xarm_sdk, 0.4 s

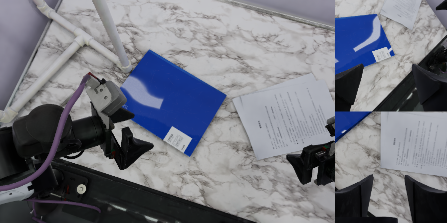R 262 -306 186, 54 44 -72, 61 -79 -2, 61. L 193 74 242, 59 -69 -42, -59 -72 37, 91. Camera 129 -11 748, 23 7 -97, 29 -96 0
right.set_servo_cartesian([261.6, -306.3, 185.7, -178.1, -44.3, 36.6])
right.set_gripper_position(568)
left.set_servo_cartesian([193.4, 73.9, 241.8, 138.6, -56.1, -3.0])
left.set_gripper_position(850)

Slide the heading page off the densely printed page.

right.set_servo_cartesian([280.4, -349.7, 157.4, -186.3, -31.4, 62.6])
right.set_gripper_position(470)
